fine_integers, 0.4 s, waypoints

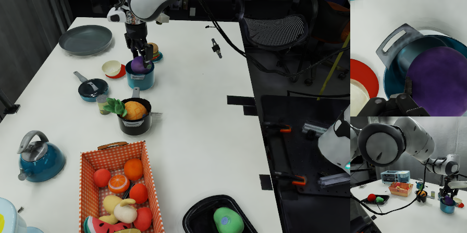R 679 -283 104, -1 1 -100, -73 68 2, 61. Camera 481 507 668, 6 -68 -74, -100 -9 0
67941,-28266,10435,12532,-28763,-271,6090

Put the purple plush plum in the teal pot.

68792,-28271,6468,12399,-28844,-30,2149
